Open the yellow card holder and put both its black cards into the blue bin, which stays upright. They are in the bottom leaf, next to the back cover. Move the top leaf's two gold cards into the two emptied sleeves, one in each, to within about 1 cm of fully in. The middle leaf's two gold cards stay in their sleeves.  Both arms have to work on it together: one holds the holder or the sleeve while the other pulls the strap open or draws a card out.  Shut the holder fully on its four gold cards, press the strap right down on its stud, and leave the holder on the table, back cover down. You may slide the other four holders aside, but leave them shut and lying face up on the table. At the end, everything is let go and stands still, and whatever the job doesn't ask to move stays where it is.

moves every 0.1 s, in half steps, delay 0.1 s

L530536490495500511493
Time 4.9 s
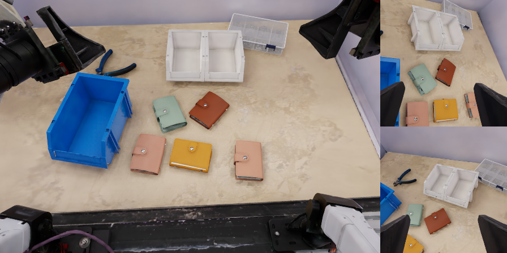C558 R556575347456517588589518542084 L452593348544525586581447475084

L559570481491502522493
L584604471486502531488
L580618476486496536493
L565618488489488539488
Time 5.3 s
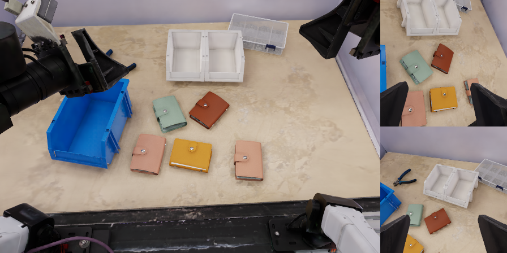C558 R556575347456517588589518542084 L464603342549534581583452470073

L560610493492484538493
L564602494495484536488
L568594494497484532493
L570594495496484529488
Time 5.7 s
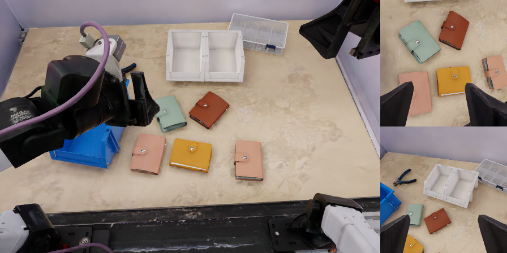C558 R556575347456517588589518542084 L477623336541552575591471471060

L573594494496484529492
L578590493495484527488
L587578493497486523492
L593568494499488520488
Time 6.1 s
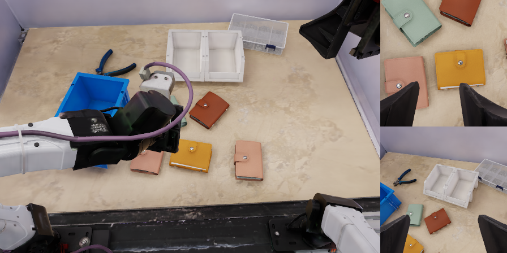C558 R556575347456517588589518542084 L489644332527565571596490473046

L592572491498490521492
L558544496500490513495
L525516504503488508500
L497488510506488501500
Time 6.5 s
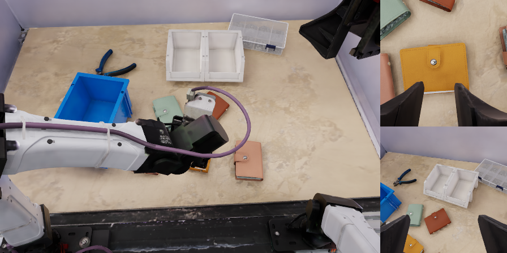C558 R556575347456517588589518542084 L503657328519571568596500472037

L497476514508490497500
L498478513507492499500
L498480513505492498500
L499480511505494498500
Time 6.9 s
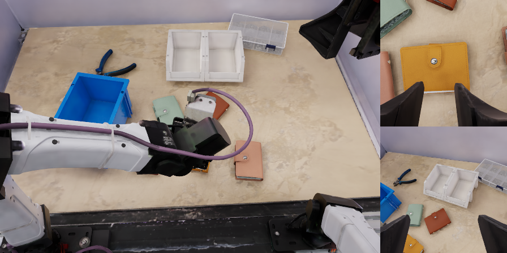C558 R556575347456517588589518542084 L503657329518571569597501474037

L498488508503496499500
L496494503
L497496501
L500496500
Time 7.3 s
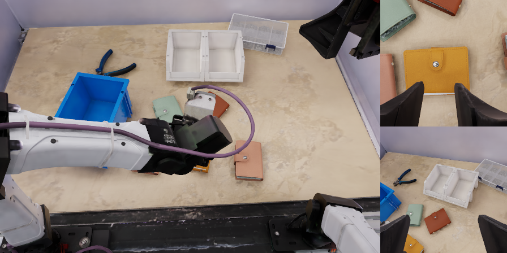C558 R556575347456517588589518542084 L502655330516569570597501477037

L502496501
L502496501
L502496501
hold
L502496501
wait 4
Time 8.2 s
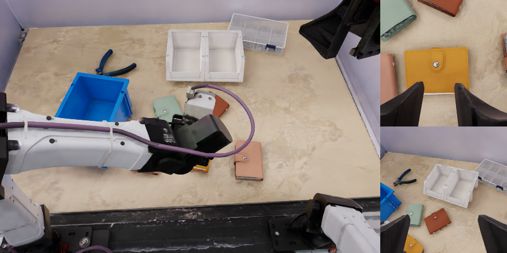C558 R556575347456517588589518542084 L502654330516569571597501477037

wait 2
L501520512500498500500
L500536522
L500540522
L501554521
L498566513497502505500
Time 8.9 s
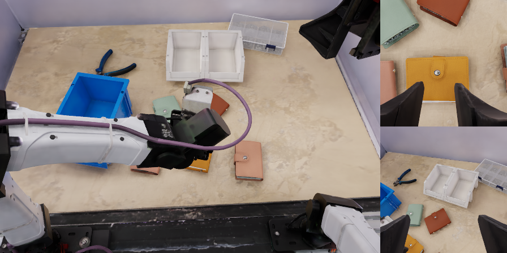C558 R556575347456517588589518542084 L503654333516567572598498480037

L496572507496504507500
L494566504496504507500
L494560499496504507500
L497556496495504506500
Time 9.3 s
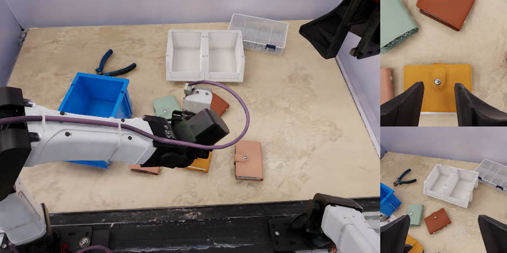C558 R556575347456517588589518542084 L503658336516567573598498481037

L496554495495504506500
L494558495494504508500
L491558495494504508500
L492560494495506509500
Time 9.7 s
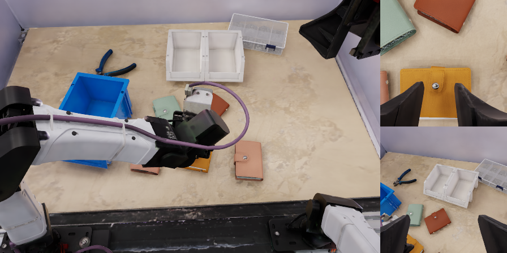C558 R556575347456517588589518542084 L504660337516567573598497481037

L490556493495506509500
L489550490495506509500
L490544488494504508500
L490542488494504508500
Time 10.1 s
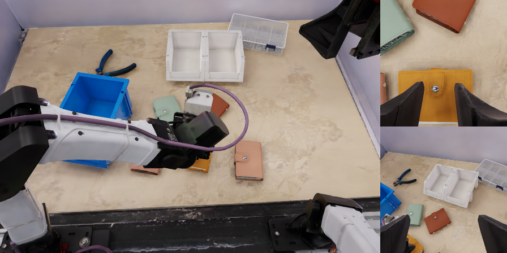C558 R556575347456517588589518542084 L504662338516566573598498480037

L490542488494504508500
L490542488494504508500
L489538490494504508500
L493526492497502505500
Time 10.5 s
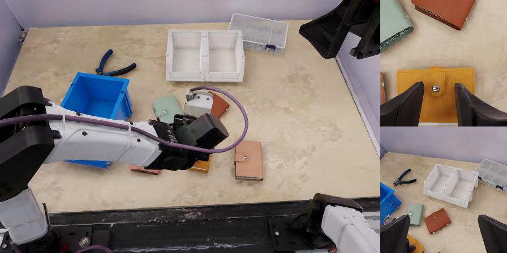C558 R556575347456517588589518542084 L503665337515568572598499480037

L499508497
hold
hold
L501504498500500500485
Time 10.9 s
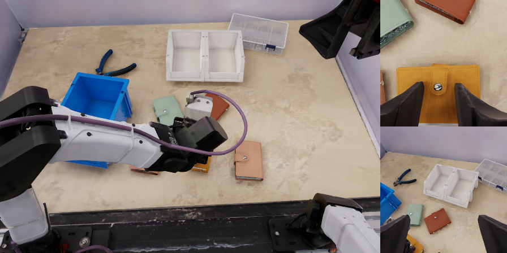C558 R556575347456517588589518542084 L502667336515569571598501479037

L498504499500500500485
L498504499500500500489
L496504498
L496502498
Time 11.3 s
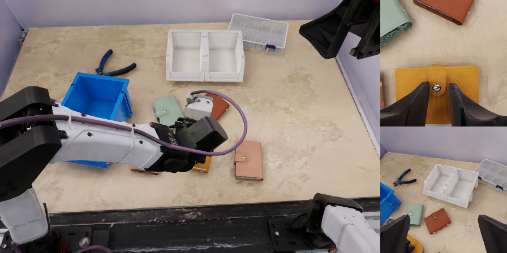C558 R556575347456517588589518542084 L503667336516568571598500479023

L496502498
L496502498499500502486
L496502498499500502486
L497504496499500502489
L497504496499500502490
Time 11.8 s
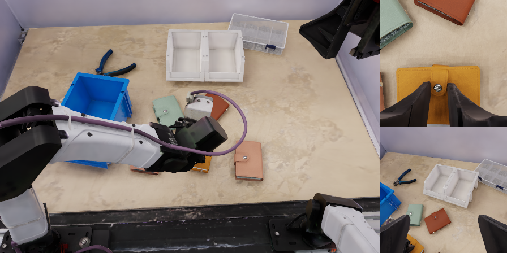C558 R556575347456517588589518542084 L503667337515568572598500479019

L497504496499500502490
L497504496
L497502496
L497504496
L496502498
L496502498
L496502498
L496502498
L496502498
L496502500
L496502498
L496502498
L496502498
L496502500
L496502500
L496502498
L496502498
L496502498
L496502498
hold
R483542489478496507488
R469584477455492513488
R457622466435490518479
R450642461424490522487
R451648459418492523479
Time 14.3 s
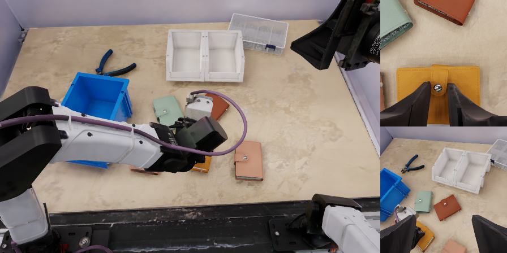C558 R552582345451527583587526543069 L503667337515568572598500479019

R451646455418494523487
R450638452418494523479
R450632452421494522487
R449628451423492523479
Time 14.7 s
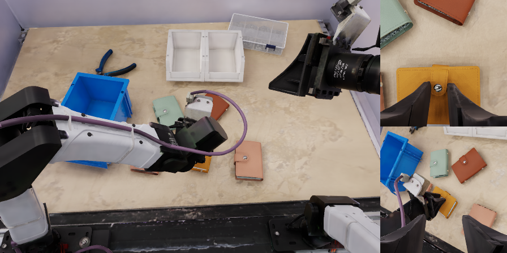C558 R544608338442554561580552530041 L503667337515568572598500479019

R446626452422492525487
R441620449424490526479
R438614450426490530487
R436604458431490530480
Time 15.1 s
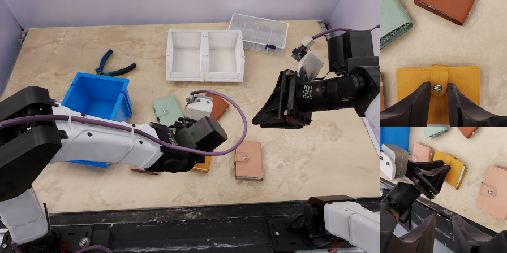C558 R537631331435569532574567507016 L503667337515568572598500479019

R432602465432490532488
R428588483455492526494
R420576497478496520500
R417562513499500515500
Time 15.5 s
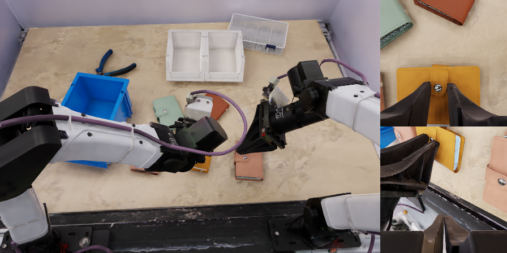C558 R528651324428569504568571485000 L503667337515568572598500479019

R413558530506502514500
R438536533505506512500
R462516530507508508500
R482492527508508506500
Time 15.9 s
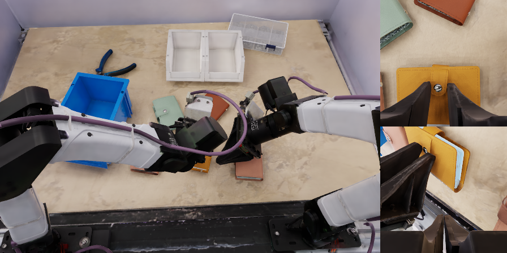C558 R518661323426567500566573485000 L503667337515568572598500479019

R491488518506506505500
R495490509
R498492504
R497494501
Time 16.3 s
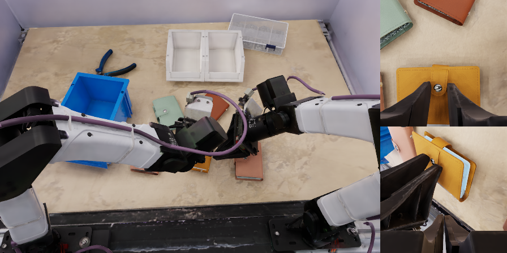C558 R517661327424565504564575485000 L503667337515568572598500479019

R500494500
R501496498
hold
hold
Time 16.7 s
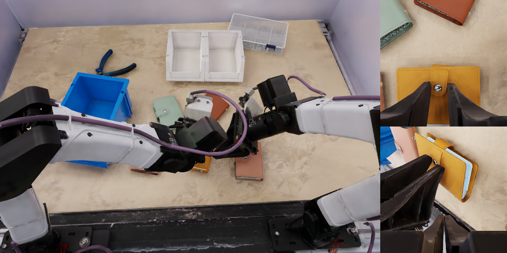C558 R516660327424565505563576485000 L503667337515568572598500479019

hold
hold
R487514500
R477526502
R476528503
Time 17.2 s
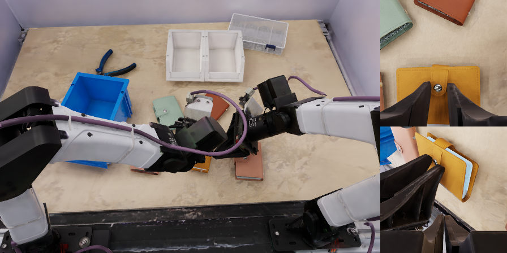C558 R516660327424564505563576485000 L503667337515568572598500479019

R477534506
R479532510501504498500
R480530512
R484526510
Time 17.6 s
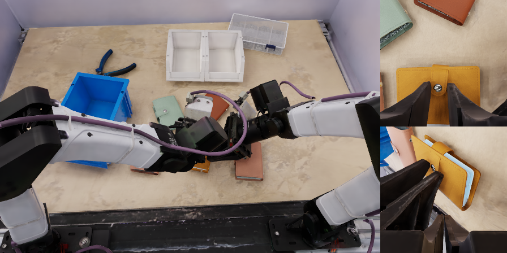C558 R513664326423564504563576485000 L503667337515568572598500479019

R487524512
R493526510
R495524506
R498526504
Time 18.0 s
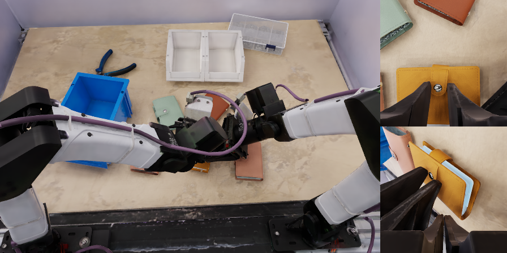C558 R511667327423564506563577485000 L503667337515568572598500479019

R496524503
R497522501
R497520501
R499514502
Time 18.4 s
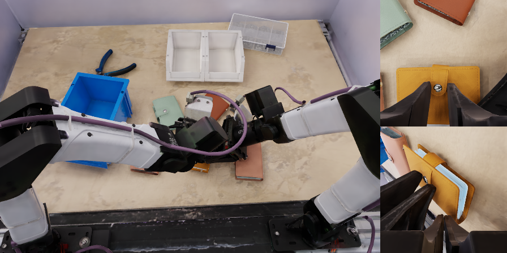C558 R511668328423564506563577485000 L503667337515568572598500479019

R499512502
R499512502
R499512502
R500510500
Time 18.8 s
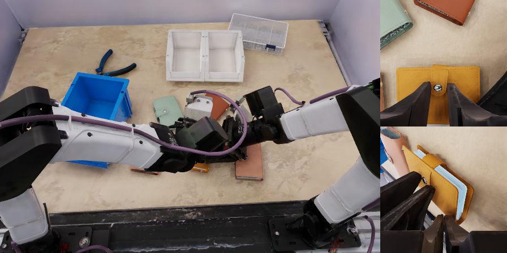C558 R511669328423564506563576485000 L503667337515568572598500479019

R499506502
R499504502
R499504502
hold
L499498502485500503490
L499496502472500506490
L502494501457500509490
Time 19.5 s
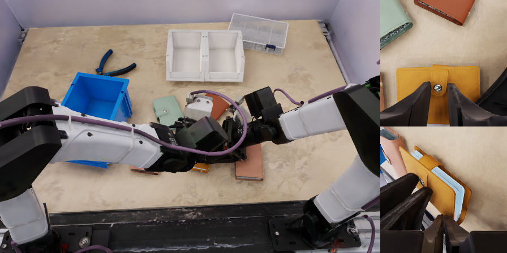C558 R511670328423564506563576484000 L503667337515569571598500479019

L503494499450502510490
L501492498449502512490
L498494495449502512490
L500492496447502511490
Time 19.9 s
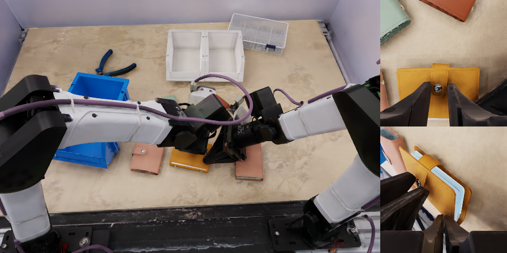C558 R511670328423564506563576484000 L503666338511583554598501479019

L500490496447502511490
L500490496447502511490
L501488494448502509490
L501488494448502509490
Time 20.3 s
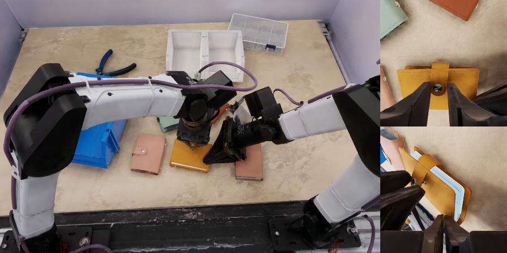C558 R511670328423564506563576484000 L503665339505594532598502480019

L501486494448502509490
L503484495451504508490
L502482496453504508490
L502482496461504505490
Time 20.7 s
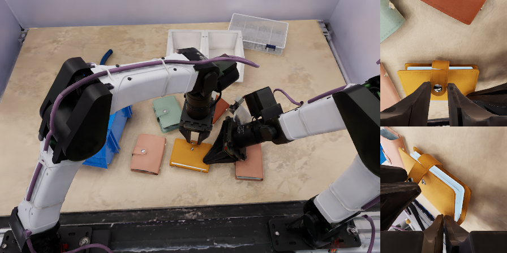C558 R511670328423564506563576484000 L504664340499600509598503480019

L503482495472504502490
L501482494485504499490
L502482492492504498490
L502482492495504497490
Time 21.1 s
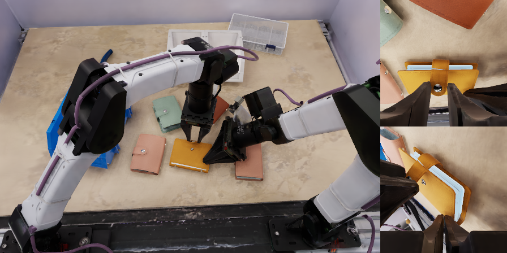C558 R511670328423564505563576484000 L504664341497600497598503481019

L501482494495504497490
L500482496496504498490
L503484495
L503486495
R504504502 L502490496
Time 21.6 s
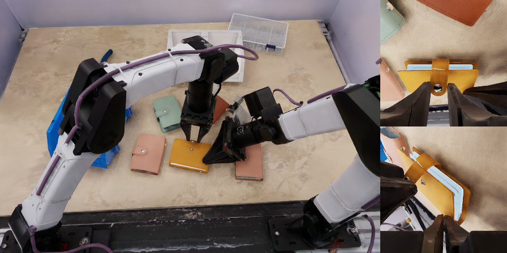C558 R510669327423563505562577485000 L503663341496600496598503480019

R503506504 L503492499
R503506504 L503494499
R504506505 L503494499
R504506505 L502496501
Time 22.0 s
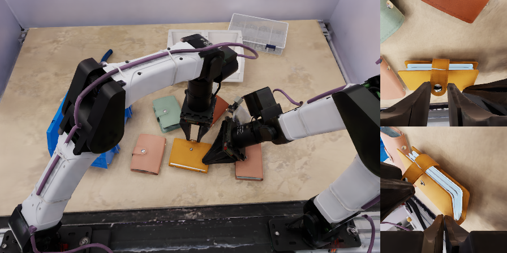C558 R510669327422563504562577484000 L503663341497600495598502480019

R504506505 L503496499
R504506505
R504506505
R504506505
R504506505
R504506505
R504506505
R504506505 L502498501500500500514
R504506505 L502498501500500500506
R504506505
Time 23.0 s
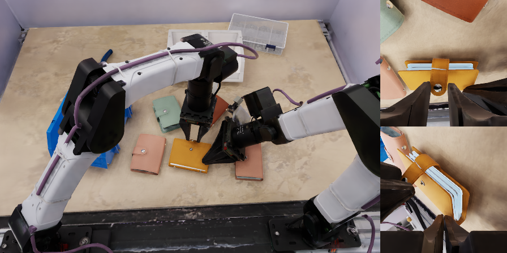C558 R510669327423563505562577485000 L503662340496600494598503478024

R504502502 L511502510505496496495
L514504516507496495500
L514506516507496495500
L514504516507496495500
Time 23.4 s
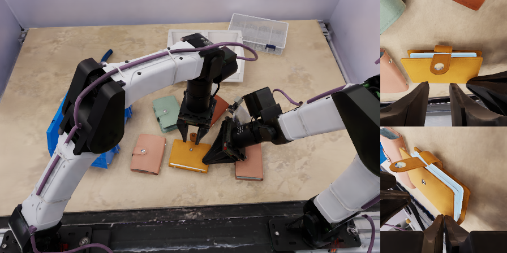C558 R510670327423564505562577484000 L502662339495600492597503477024

L512504515507496495518
L508504511506496496518
L504504506503498499513
hold
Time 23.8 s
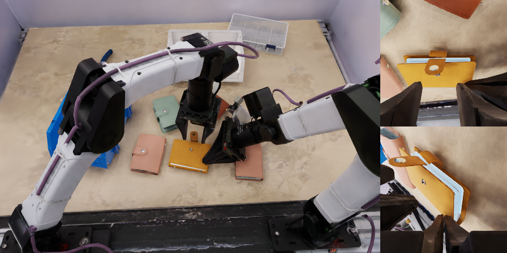C558 R510670327423564505562577484000 L504662340498600495598501478041

L496502500
L496502500
R512480499 L496478500
R519458498 L496454500
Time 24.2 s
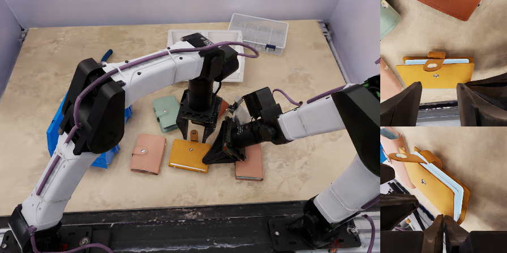C558 R510670327423564505562577484000 L504662341499600495598500479042

R524442497 L486438493503496499500
R523428494 L472438481503492499500
R514436498 L436460454511474488492
R507452495502496505500 L416466441524458472492
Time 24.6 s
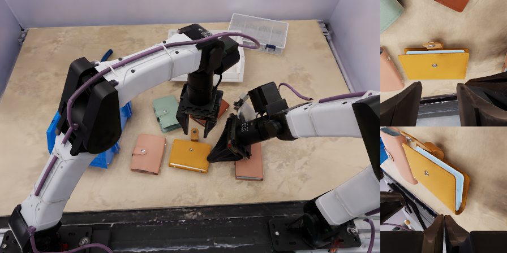C558 R514665327426567507565574483000 L503656340500600497598499481041

R503470495499496506500 L408472439539444455486
R500474496501496507500 L431474467555438441491
R496470507505482507514 L448488487560434436485
R494466515510468507507 L448502487556434439491
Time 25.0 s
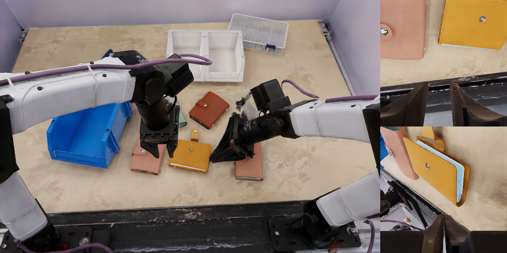C558 R515664326427568505567573482000 L484653323513599510599487502025

R492464525515444506511 L444504482553432440486
R492468520515426506500 L438498481552430441492
R494468508516412504514 L434492480552430441485
R498468499513406505509 L431492476551432445491
